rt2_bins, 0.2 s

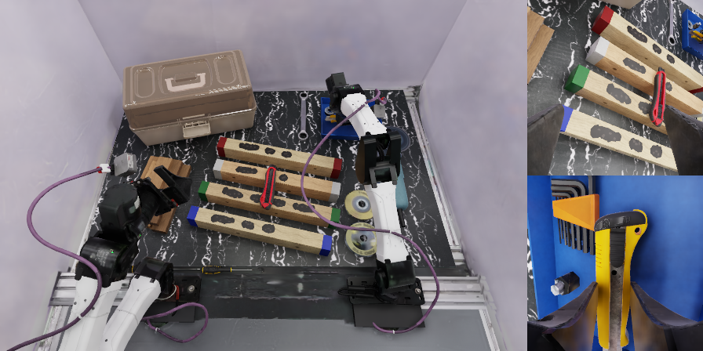R 596 -272 37, 37 -54 -75, -90 1 -44, 29. L 198 250 253, 92 -14 -36, 7 -85 52, 91. Camera -179 11 947, 51 2 -86, 1 -100 -2

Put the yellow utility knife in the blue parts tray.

0 128 127 128 128 127 127 139 128 128 128 128 128 128 0
